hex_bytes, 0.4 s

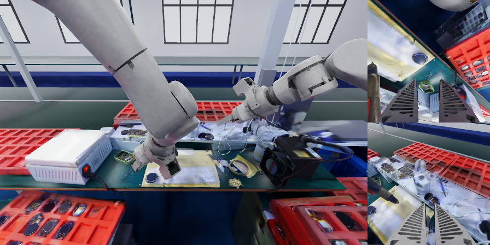R 161 323 547, -40 71 58, 82 0 57, 19. L -151 423 403, -40 82 40, -71 0 -71, 54. Base. Camera 539, 0 51 86, 100 0 0

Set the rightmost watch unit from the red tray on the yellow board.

done
